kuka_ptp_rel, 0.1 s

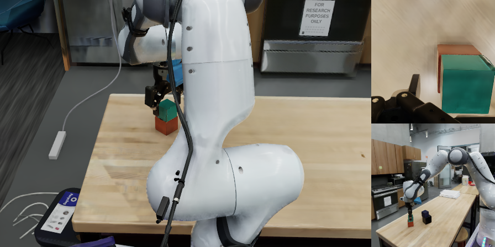R joints 21 25 -1 -114 0 140 -34, 575 205 75, 0 -1 -100, -81 59 0, 88. Camera -549 -15 844, 80 12 -58, 15 -99 0

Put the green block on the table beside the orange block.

; hold
